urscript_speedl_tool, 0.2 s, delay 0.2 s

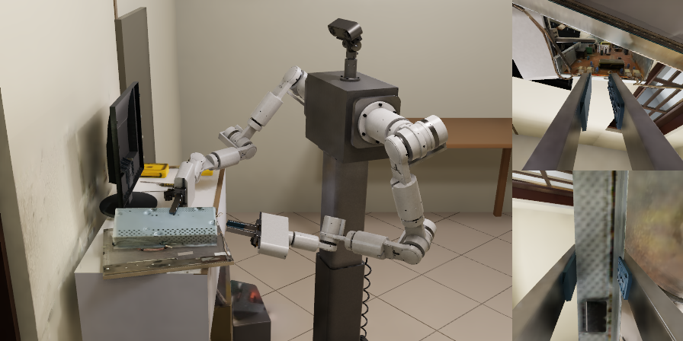R -259 774 1709, -16 26 -95, -6 96 27, 30. L -78 801 1687, -97 -25 -4, -4 30 -95, 17. Base. Camera 849, 0 34 94, 100 0 0

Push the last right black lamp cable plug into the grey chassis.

speedl(in_tool([0.000, 0.000, 0.000, 0.00, 0.00, 0.00]), a=5) # right
rq_move(255) # right
speedl(in_tool([-0.016, 0.004, -0.006, 0.00, -0.01, -0.02]), a=5) # left
rq_move(207) # left
set_base([0.000, 0.000, 0.00])
